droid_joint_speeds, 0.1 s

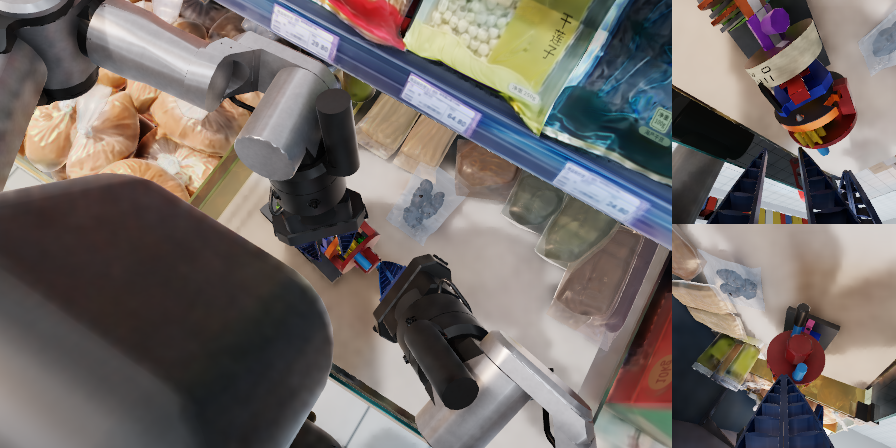R joints -37 -76 60 -140 -32 43 86, 307 -70 161, 41 53 -74, -90 10 -43, 0. L joints -79 46 -73 -109 90 70 -34, 285 8 154, -13 -23 -97, 73 -68 6, 30. Camera 112 -112 886, 28 18 -94, 54 -84 0

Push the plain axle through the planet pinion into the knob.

[1.25, 0.65, -0.20, 0.74, 1.60, -0.72, -0.48, 1.00, 0.14, 0.19, 0.17, 0.61, 0.74, 0.47, 2.27, 0.71]
